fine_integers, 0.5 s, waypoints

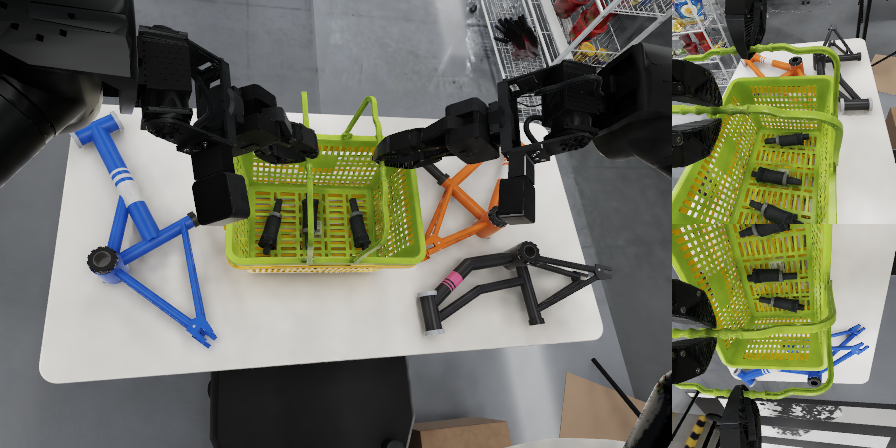R 454 9 350, 14 64 -76, 2 76 65, 11. L 455 126 348, 15 -63 -76, 1 77 -64, 11. Camera 150 212 894, 33 -21 -92, -7 -98 20
45352,858,34957,996,28333,10341,1138,45511,12650,34798,-685,28185,-10219,1125

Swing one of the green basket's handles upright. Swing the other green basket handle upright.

45403,2170,35222,896,28269,10476,405,45506,11300,35084,-724,28003,-10535,488
